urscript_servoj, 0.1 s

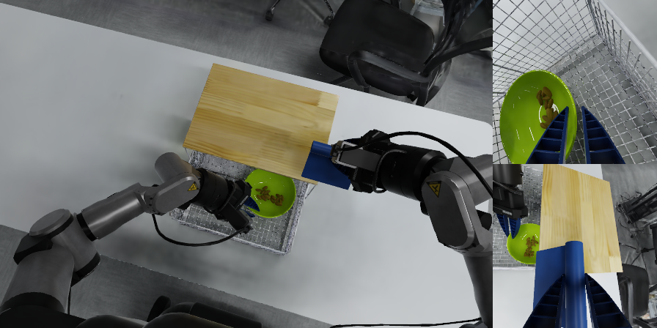R joints -51 -63 27 -94 89 -69 27, 487 -155 314, 31 57 -76, 93 -2 36, 26. L joints -35 32 -42 -83 -107 -57 5, 358 -2 66, 3 -64 -76, -84 40 -37, 17. Camera 185 -32 1054, 29 8 -95, 27 -96 0
servoj([-0.8987, -1.0937, 0.4703, -1.6429, 1.5551, -1.2079, 0.4640]) # right
rq_move(190) # right
servoj([-0.6047, 0.5640, -0.7271, -1.4447, -1.8590, -0.9912, 0.0823]) # left
rq_move(213) # left

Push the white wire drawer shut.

servoj([-0.9072, -1.0723, 0.5074, -1.7446, 1.6257, -1.1888, 0.6172]) # right
rq_move(255) # right
servoj([-0.5812, 0.6520, -0.6912, -1.5849, -1.8485, -1.0336, -0.0105]) # left
rq_move(210) # left
